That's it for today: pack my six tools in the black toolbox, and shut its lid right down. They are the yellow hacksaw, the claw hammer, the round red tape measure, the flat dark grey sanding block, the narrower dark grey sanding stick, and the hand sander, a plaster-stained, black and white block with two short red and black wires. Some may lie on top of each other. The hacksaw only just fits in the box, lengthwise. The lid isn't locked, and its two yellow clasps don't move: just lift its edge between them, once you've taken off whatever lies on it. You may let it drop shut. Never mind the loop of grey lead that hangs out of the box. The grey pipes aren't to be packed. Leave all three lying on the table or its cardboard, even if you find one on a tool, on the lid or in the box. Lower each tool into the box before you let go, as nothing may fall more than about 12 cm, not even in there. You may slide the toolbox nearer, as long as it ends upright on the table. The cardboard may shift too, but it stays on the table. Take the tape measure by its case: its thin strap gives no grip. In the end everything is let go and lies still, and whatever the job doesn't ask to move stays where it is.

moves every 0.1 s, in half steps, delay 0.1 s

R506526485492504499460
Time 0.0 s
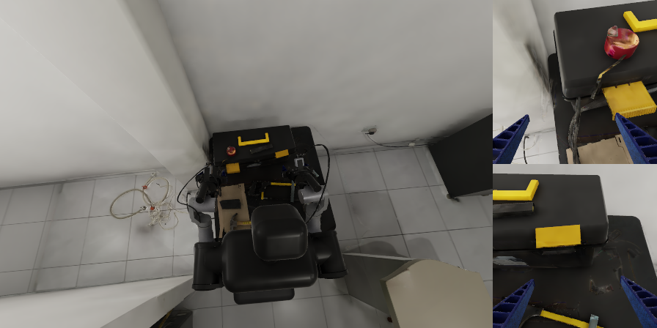C569 R554777352482559579598500522104e572772247 L443778342504559581600500495104e441773235

R511552470484510501460
R510566462480512501460e527498479 Le461492495
R506544475486506500479e545494490 Le448488493
R508544476486504498492 L502502500498502502476
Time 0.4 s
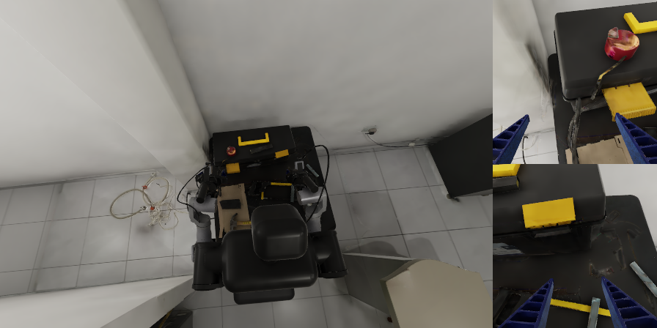C569 R556786346487566574599503515055e574772244 L442777342504559581600500495104e438772234

R509556470482508501500 L505500503500500500476
R512566463478510500500e527494489 L503498504500500500486e460488503
R508544476486508500500e542490499 Le449484501
R508542476487506498500 L518494523494506501500
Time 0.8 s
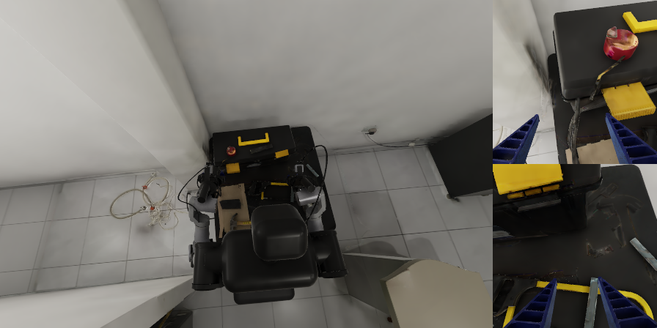C569 R558797341491575566600504509051e579771243 L443777342504559581600501495081e434771236

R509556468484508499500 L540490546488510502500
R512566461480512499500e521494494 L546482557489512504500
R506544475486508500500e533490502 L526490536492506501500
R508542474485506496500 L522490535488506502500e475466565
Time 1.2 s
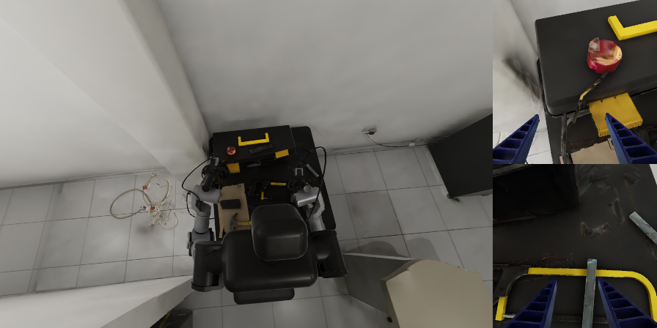C569 R560807335495582558600505502051e583770241 L451775350509564576599501487081e432767250

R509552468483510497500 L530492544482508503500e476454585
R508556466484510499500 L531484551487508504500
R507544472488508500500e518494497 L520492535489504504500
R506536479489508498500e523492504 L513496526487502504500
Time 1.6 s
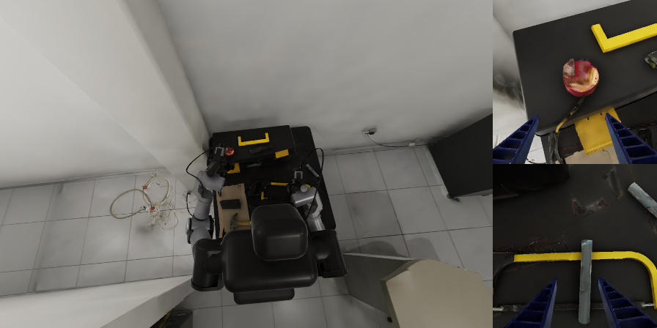C569 R562817329500587549600503495051e583770240 L458773358513571569598501480081e432761264

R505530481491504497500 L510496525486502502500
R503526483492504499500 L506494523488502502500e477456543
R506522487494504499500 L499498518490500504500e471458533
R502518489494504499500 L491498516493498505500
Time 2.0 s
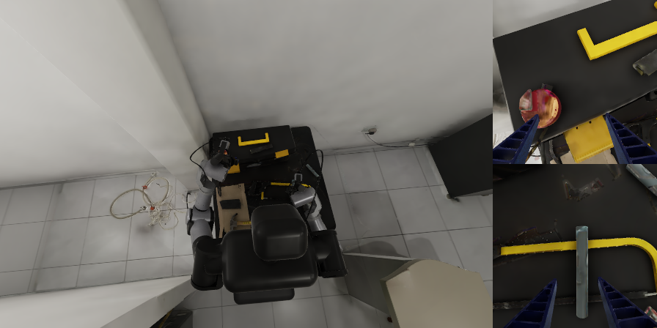C569 R563822326503590544600502491051e586769241 L463772363516577562597500475081e433754274

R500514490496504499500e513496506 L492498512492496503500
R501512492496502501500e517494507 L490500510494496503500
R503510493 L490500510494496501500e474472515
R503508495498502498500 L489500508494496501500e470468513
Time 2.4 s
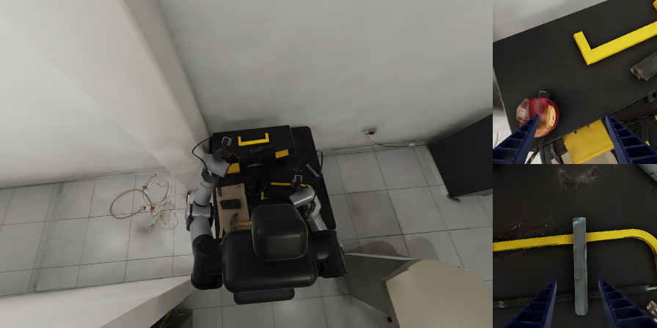C569 R564825324503591541599501489051e587769241 L466771365517580558596499473081e433750278

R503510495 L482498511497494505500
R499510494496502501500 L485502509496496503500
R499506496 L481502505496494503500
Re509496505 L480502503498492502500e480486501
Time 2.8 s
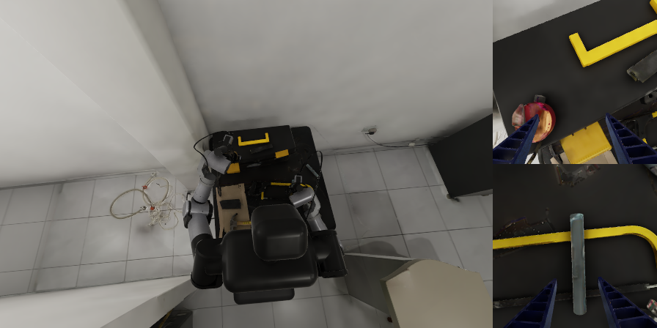C569 R564827323505592539599500488051e587769241 L467771366517581555596499471081e431746281

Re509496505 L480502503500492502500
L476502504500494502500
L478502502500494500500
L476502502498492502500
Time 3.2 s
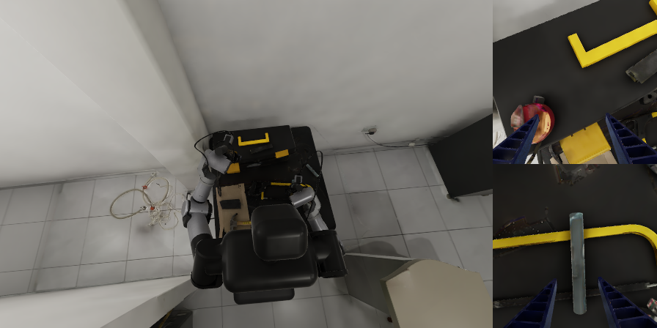C569 R564827323505592539599501487051e588768242 L467771366517582555596499471081e431745281

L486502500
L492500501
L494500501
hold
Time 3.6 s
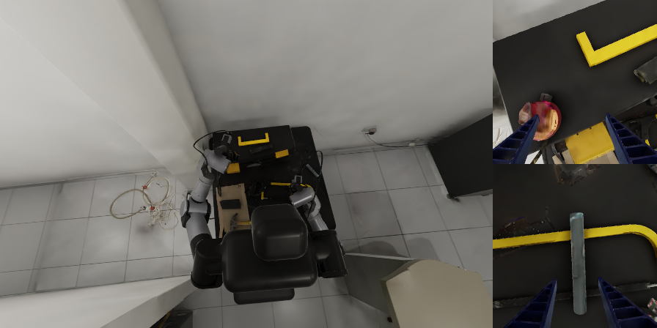C569 R564827323504592539599501487051e588768242 L465771366515582555597500474081e429744281

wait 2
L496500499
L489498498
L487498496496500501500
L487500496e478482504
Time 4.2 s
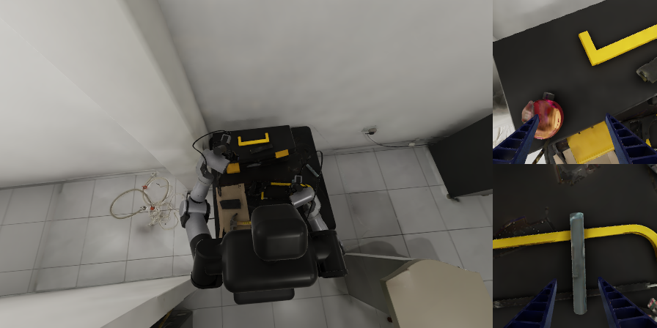C569 R564827323504592539599501487051e588768242 L463771366515582555597500474081e428744281

L487498498496500501500e474478502
L485500496
L489498498498500502500
L489500496496498503500
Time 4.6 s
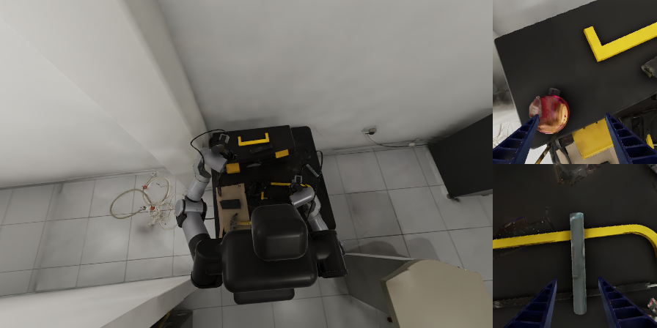C569 R564827323504592539599501487051e588768242 L461771366514584553597500474081e424741281

L487498496e480480503
L491500497e476478500
Re511496504 L488500500498500502500
Re511496504 L491500497496502503500
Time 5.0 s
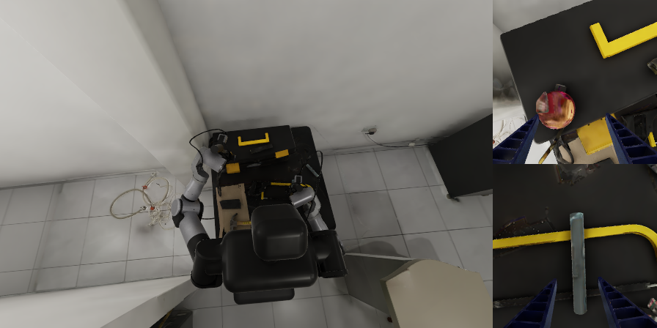C569 R564827323504592539599501487051e588768242 L459771365513585551597500475081e422738281

L487498498496500503500
L487500496
L487500496496500501500e480478501
L487500496e478472502
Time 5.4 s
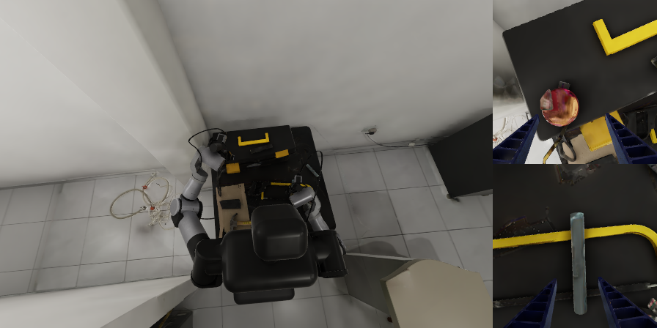C569 R564827323504592539599501487051e589768242 L457771364512586549597501475081e421736282

L486500500496500503500
L489502498
L487500498496498503500
R500504502 L492504499
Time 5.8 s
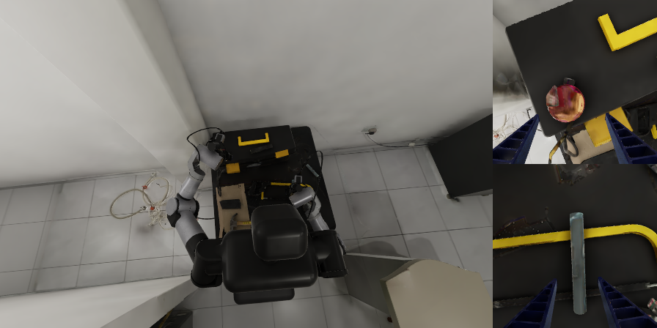C569 R564827323504592539599501487051e590768242 L454771364512587547597501475081e418733282

R501508504 L497506505e490484500
R502510502 L499510504e488484500
R502512502 L497510505
R502512502 L501510504
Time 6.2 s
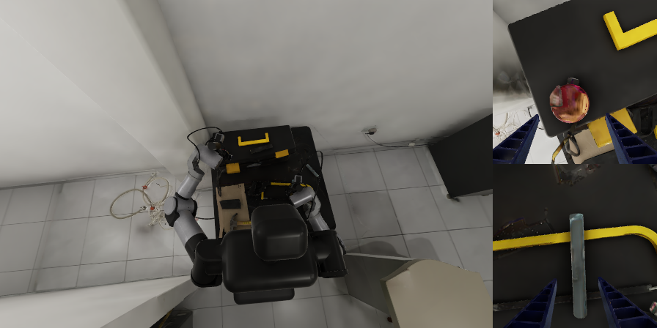C569 R564828324504592539599501487051e590768242 L453772364511588547597501475081e416731282

R502512502500498498500 L499510504
R502512502 L501512504
R502512502 L501512504
R502512502 L501512504
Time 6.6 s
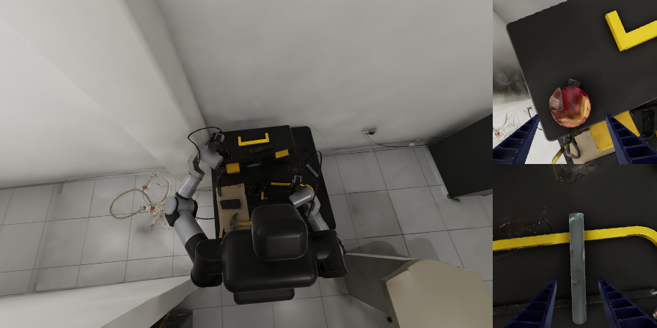C569 R565831324504592539599500488051e590768242 L453774365511588547597501476081e417731282

R502508502 L498510502e496492501
R500508502 L500510502e496492503
R501510504 L499508506
R501512504 L501510506
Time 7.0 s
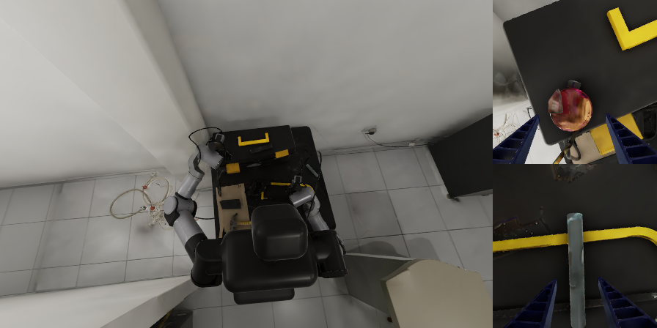C569 R565833325505592539599500488051e589768243 L453776366511588546597501476081e416731282

R499512504 L503512506
R499510504 L503512506
R499510504 L503512504
R501510504 L501512504
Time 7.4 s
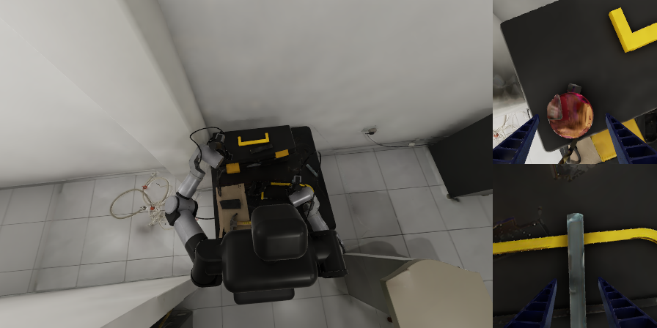C569 R565835325505592539599500488051e589768243 L454777367511588547597501476081e417731282

R501512504 L501512506
R501512504 L501514504
R499512504 L503512504
R499508504 L503510504
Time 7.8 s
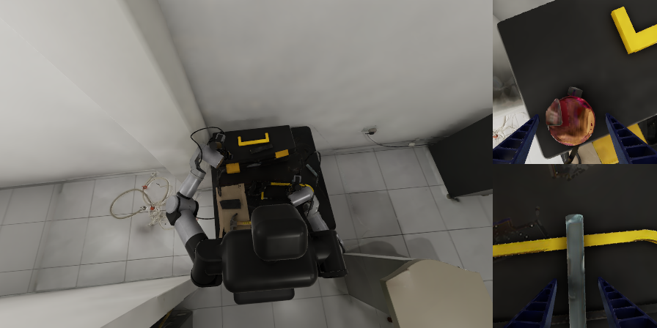C569 R566837326505592539599500488051e589768244 L454779369511588547597501476081e418732283

R498504502500498500460 L502506502498502500460
R500500500500498500460 L500502500498502500460
R500500500500500500463 L502500500500500500460
R500500500500500500481 L502502500500500500460
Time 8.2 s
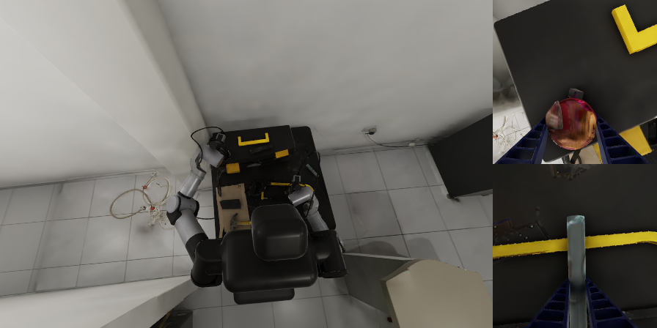C569 R565838327504592539599500489020e588768244 L454780369511588546597501475053e418732283

R500500500500500500481 L502502500500500500460
R500500500500500500481 L500502500500500500460
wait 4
R501482504 L503482495
R501464508 L507464493
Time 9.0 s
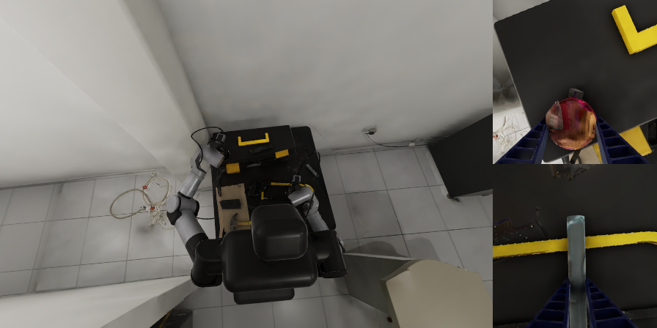C569 R565838327504592539599500489020e589768245 L454780369511588546597501475053e418732283

R512454532 L531470482502504500490
R523456551 L552488473502506500490
R531456560502502502490 L563506463500508500490
R521472537 L539504477
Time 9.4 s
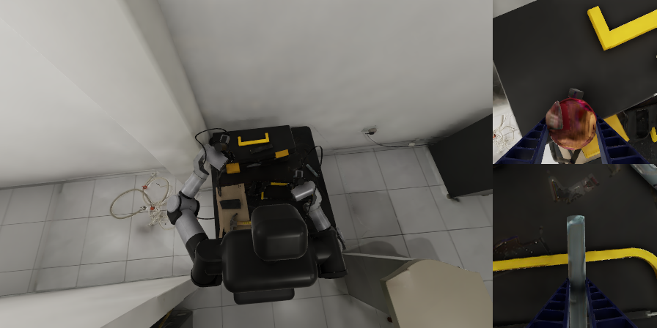C569 R568829333504592539599501489020e590767250 L462777364512588545596501473053e419732283

R521490539499506504490 L539502477500506502490
R523502549495508509490 L549504469500508502490
R532498566497510509490 L565506463502512500490
R521500541499508506490 L537502477502508500490
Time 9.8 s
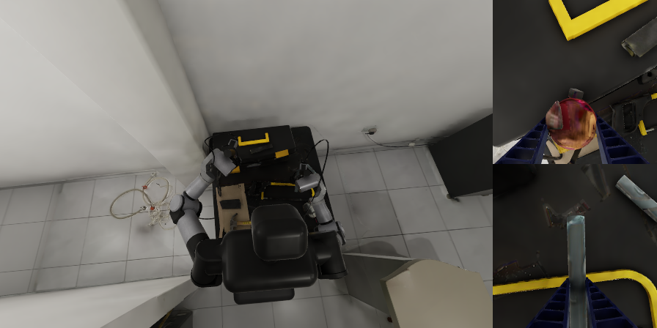C569 R572827343501593538599505485020e591765258 L472779358514588545595501468053e421735284

R517508540499504504490 L538504475500508502490
R514520548496502503490 L549506467500510502490e505498505
R519520562496504503490 L564508461502514500490e507498505
R512514536 L535500480504508501490
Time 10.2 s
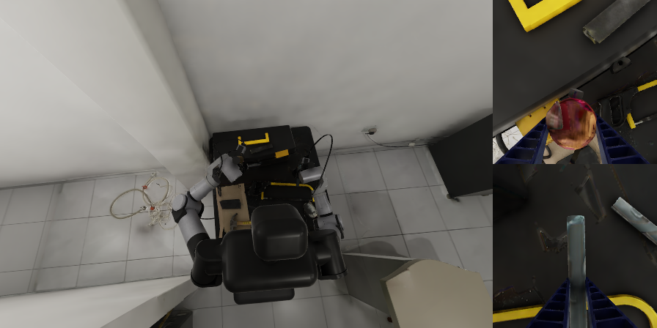C569 R576830352499593536598508482020e589762267 L481781351517588544592501462053e423736284

R511516527 L534508476502508500490
R509524529 L545516466502510500490
R508528535 L555526456500512500490
R503518520 L534516474500508500490
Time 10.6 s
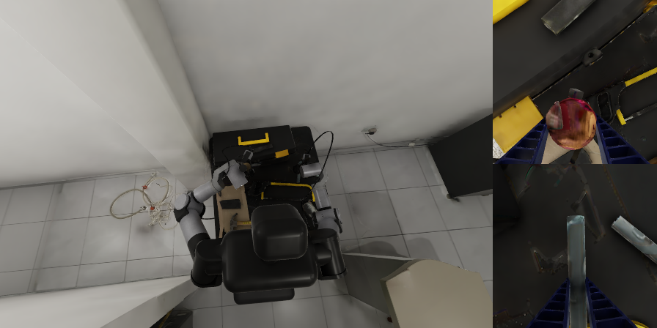C569 R578834360499593536598508481020e587759274 L490783345520588544590502456053e425738284

R502516512496500501490 L526524473500506500490e502502500
R502522514 L529536467500506502490e503510495
R503522518 L535546457498508502490
R501516508 L524530474
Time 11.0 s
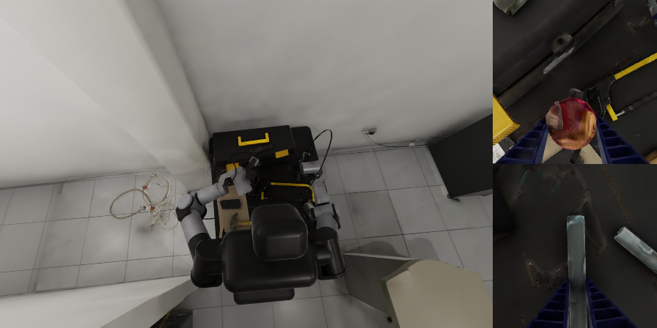C569 R579838363499594534598508481020e585757279 L497790338521588542587502451053e427741283

R499508504 L518534475500504500490
R499506504 L522544472500504500490
R499506506 L527558457498506500490
R499504504 L516534475
